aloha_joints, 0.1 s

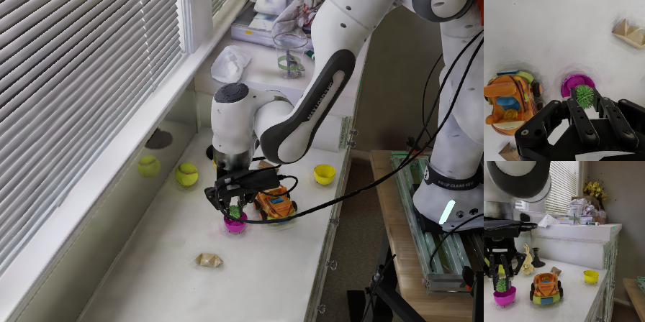R joints 3 18 10 -126 -7 145 88, 540 129 57, 0 0 -100, 94 34 0, 28. Camera 477 1007 959, 4 -77 -64, -100 -5 0
[0.050, 0.314, 0.178, -2.203, -0.115, 2.525, 1.539, 0.32]

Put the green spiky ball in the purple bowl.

[0.048, 0.303, 0.181, -2.211, -0.114, 2.523, 1.540, 0.00]
